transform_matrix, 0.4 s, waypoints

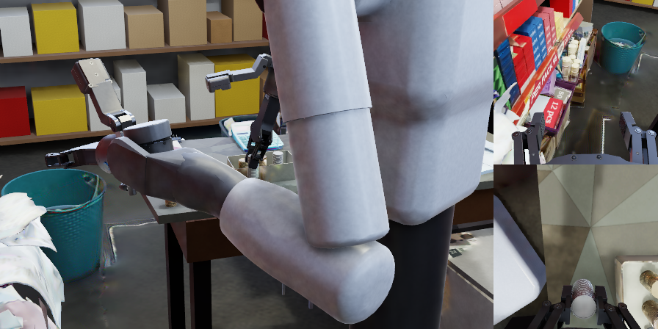R 420 -155 73, 18 26 -95, 81 -58 0, 22. L 464 215 178, 94 -16 -29, -16 -99 2, 72. Camera -447 791 569, 63 -68 -37, -73 -68 0
right matrix: 0.550 0.815 0.182 0.420 0.774 -0.580 0.256 -0.155 0.314 0.000 -0.949 0.073; gripper: 0.022
left matrix: 0.288 -0.158 0.944 0.464 -0.024 -0.987 -0.158 0.215 0.957 0.023 -0.288 0.178; gripper: 0.072

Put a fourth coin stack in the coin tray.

right matrix: 0.550 0.815 0.183 0.418 0.775 -0.580 0.251 -0.159 0.311 0.004 -0.950 0.050; gripper: 0.007
